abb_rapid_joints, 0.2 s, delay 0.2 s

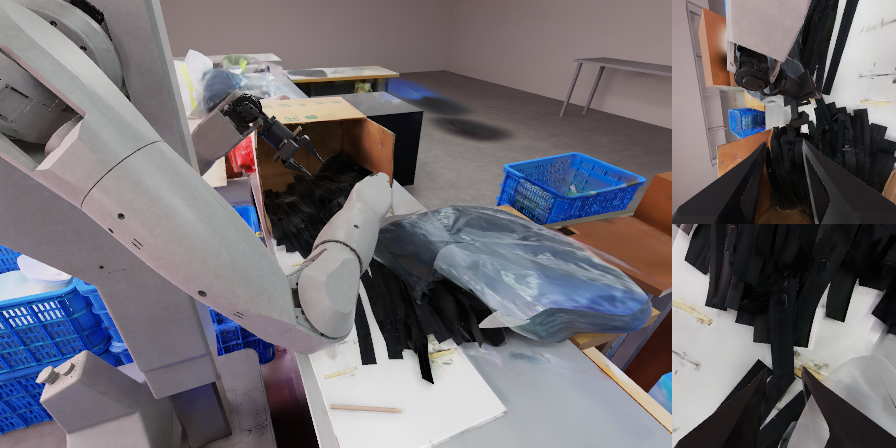R joints -39 -23 63 86 23 -22 78, 503 51 41, -16 30 -94, 89 45 -1, 40. L joints -9 20 -16 -144 -75 23 81, 411 102 275, 67 -27 -69, -71 2 -70, 43. Camera 174 -689 628, 30 79 -54, 94 -35 0
T_ROB_R: MoveAbsJ [-39.1,-23.5,63.2,85.7,23.0,-22.2,78.5], vmax, fine, tool0;
T_ROB_R: g_MoveTo 40.3;
T_ROB_L: MoveAbsJ [-8.9,20.0,-16.3,-143.8,-74.6,23.2,80.7], vmax, fine, tool0;
T_ROB_L: g_MoveTo 43.3;

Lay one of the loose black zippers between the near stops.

T_ROB_R: MoveAbsJ [-38.7,-22.7,64.0,84.1,23.3,-20.3,77.5], vmax, fine, tool0;
T_ROB_R: g_MoveTo 41.0;
